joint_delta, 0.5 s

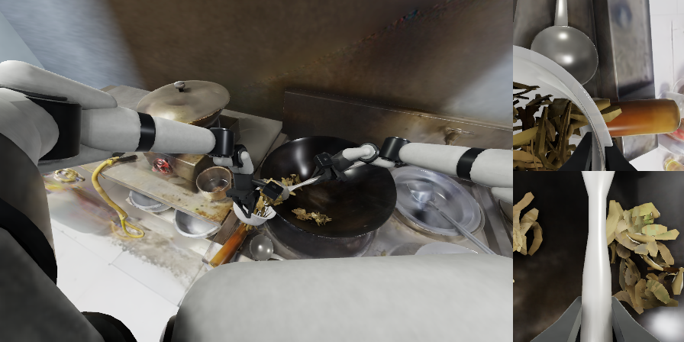R joints -43 49 -58 -78 7 -24 -55, 494 -144 160, -3 64 -77, 93 30 22, 15. L joints -74 35 -94 -91 15 11 -71, 363 84 176, -46 -6 -88, -78 51 37, 6. Torso joints 689. Base. Camera 65 55 678, 68 0 -73, -3 -100 -3

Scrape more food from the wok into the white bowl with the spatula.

R501503504499524494470485 L500500500500500500500494 B500500500
